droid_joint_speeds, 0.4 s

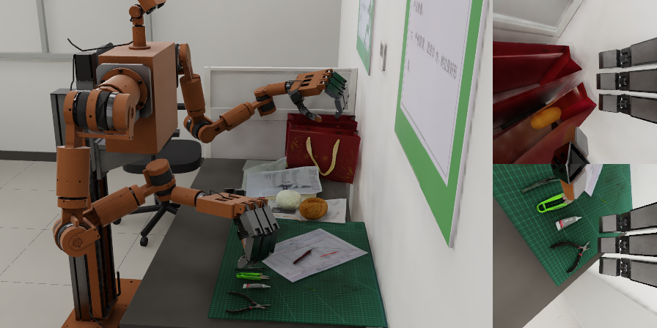R joints 88 -76 -123 -116 -77 67 63, 383 -377 105, 0 -1 -100, -14 99 -1, 54, tips -134 -49 135, -154 -111 132, -132 -141 130, -108 -166 117. L joints -96 -74 -128 98 -104 -59 -81, 601 479 255, 26 22 -94, 87 36 33, 53, tips -134 59 129, -148 120 128, -122 145 127, -97 170 116. Camera 517 -1776 866, -10 93 -34, 99 10 0

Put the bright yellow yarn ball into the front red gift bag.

[0.00, 0.00, 0.00, 0.00, 0.00, 0.00, 0.00, 0.53, 0.000, 0.000, 0.000, 0.000, 0.000, 0.000, 0.000, 0.000, 0.000, 0.000, 0.000, 0.000, 0.00, 0.03, -0.02, 0.20, 0.11, 0.04, -0.26, 0.57, 0.000, 0.000, 0.000, 0.000, 0.000, 0.000, 0.000, 0.000, 0.000, 0.000, 0.000, 0.000]
